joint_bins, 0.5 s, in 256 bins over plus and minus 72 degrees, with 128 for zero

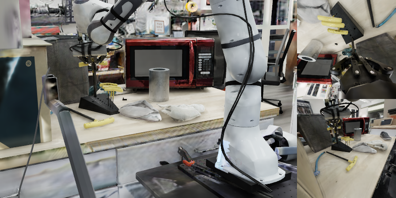R joints 49 19 -23 -107 -33 138 75, 652 259 188, 48 -27 -84, 44 90 -4, 9. Camera -737 744 415, 85 -47 -25, -48 -88 0

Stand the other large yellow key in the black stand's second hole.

127 129 128 125 127 132 128 0
